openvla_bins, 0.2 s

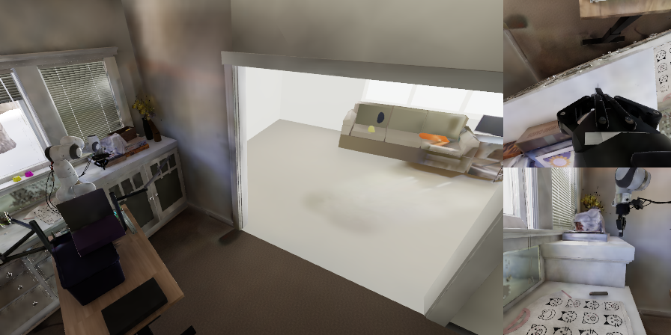R -1438 8 2304, 0 85 52, -79 31 -52, 2. Camera 1477, 0 -85 -52

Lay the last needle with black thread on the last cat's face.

128 126 126 128 128 128 1
